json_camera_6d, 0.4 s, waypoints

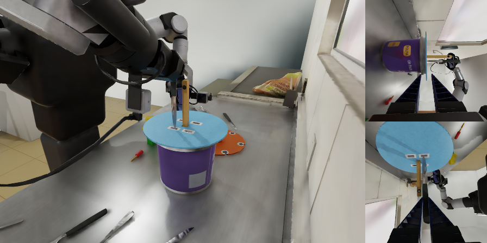R -26 -101 511, 34 22 92, -91 -17 38, 16. L -4 -47 723, 8 41 -91, 0 -91 -41, 29. Camera 424, 0 -91 -41
{"right": {"position": [-0.026, -0.101, 0.511], "rotation": [-0.236, 0.962, -0.139, -0.911, -0.169, 0.375], "gripper": 0.016}, "left": {"position": [-0.004, -0.047, 0.723], "rotation": [0.997, -0.030, 0.077, 0.004, -0.910, -0.414], "gripper": 0.029}}

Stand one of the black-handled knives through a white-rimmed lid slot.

{"right": {"position": [-0.027, -0.096, 0.515], "rotation": [-0.236, 0.962, -0.138, -0.912, -0.170, 0.374], "gripper": 0.000}, "left": {"position": [-0.004, -0.047, 0.724], "rotation": [0.997, -0.031, 0.077, 0.003, -0.910, -0.414], "gripper": 0.030}}
